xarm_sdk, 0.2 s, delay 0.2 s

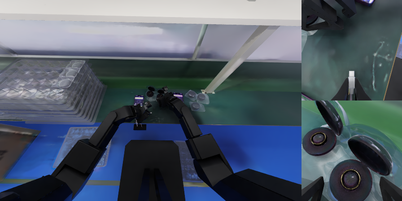R 558 -56 24, 68 41 -61, 52 -85 0, 74. L 419 36 43, 29 -65 -71, -91 -41 0, 8. Base. Camera 218 26 569, 49 0 -87, 1 -100 1
right.set_servo_cartesian([557.7, -56.3, 24.3, 179.7, -52.7, 31.6])
right.set_gripper_position(630)
left.set_servo_cartesian([419.2, 36.0, 43.1, 179.9, -45.1, -65.6])
left.set_gripper_position(67)
base.move(0.0, 0.0, 0.0)

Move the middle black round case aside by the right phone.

right.set_servo_cartesian([557.6, -54.9, 23.9, 179.7, -52.8, 31.6])
right.set_gripper_position(371)
left.set_servo_cartesian([419.2, 36.0, 43.1, 180.0, -45.2, -65.6])
left.set_gripper_position(0)
base.move(-0.1, 0.0, 0.0)
